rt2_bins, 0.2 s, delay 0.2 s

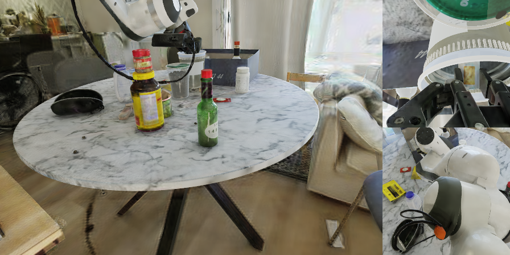R 838 -83 136, 62 3 -79, -4 100 1, 27. Camera 85 -659 280, 70 56 -44, 61 -79 -5

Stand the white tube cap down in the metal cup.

0 128 128 128 128 128 128 139
